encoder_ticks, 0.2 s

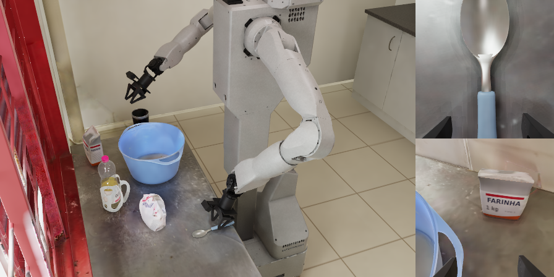R joints 22 -69 10 122 -64 -19 -15, 484 -315 290, 77 28 -58, 34 -94 -1, 44. L joints 25 75 -91 -110 95 -3 -36, 290 372 34, 40 3 -91, 9 -100 1, 50. Torso joints -148. Base. Head 0 61. Camera 755 1528 1307, -28 -77 -56, -94 34 0
2299,1265,2161,3435,1321,1832,1877,44,2334,2899,1014,801,3126,2014,1637,50,-148,0,0,2048,2048,2737

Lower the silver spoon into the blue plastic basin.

2299,1265,2161,3435,1321,1832,1877,45,2334,2890,1014,817,3124,2011,1641,51,-148,0,0,2048,2048,2737
